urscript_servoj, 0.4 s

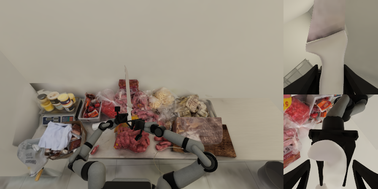R joints 44 133 87 -134 -15 -8 -3, 425 41 396, 47 82 -32, -53 56 64, 62. L joints -29 44 -29 -99 112 38 -66, 468 54 425, 4 -75 66, -52 55 65, 37. Camera -69 -68 1206, 69 3 -73, 2 -100 -2
servoj([0.7627, 2.3256, 1.5180, -2.3392, -0.2540, -0.1340, -0.0455]) # right
rq_move(78) # right
servoj([-0.4990, 0.7741, -0.5044, -1.7211, 1.9508, 0.6699, -1.1490]) # left
rq_move(150) # left

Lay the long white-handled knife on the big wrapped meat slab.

servoj([0.7627, 2.3421, 1.5227, -2.3295, -0.2532, -0.1167, -0.0400]) # right
rq_move(193) # right
rq_move(255) # left
